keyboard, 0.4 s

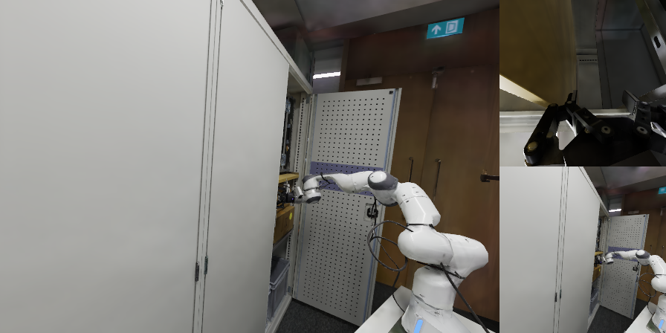R 154 294 1222, -96 1 -28, 1 100 -2, 78. Camera 686, 1 8 100, 100 -7 0

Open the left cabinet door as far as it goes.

> d40 s28 k1 q4 j2 x1
